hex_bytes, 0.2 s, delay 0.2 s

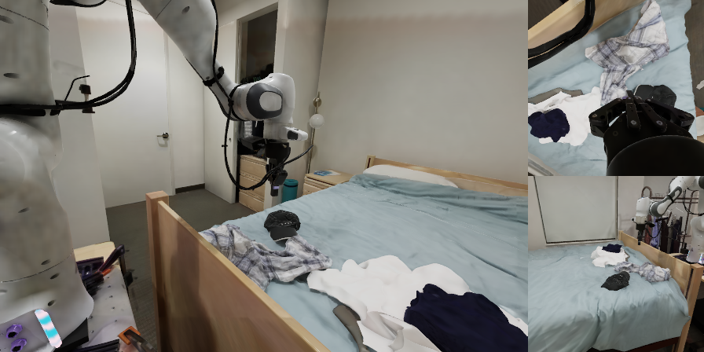R 50 224 651, 3 100 -1, -32 2 95, 0. Camera 487, 2 26 97, 100 -7 0

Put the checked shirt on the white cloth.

7EF7BE8E57CB8038148AE
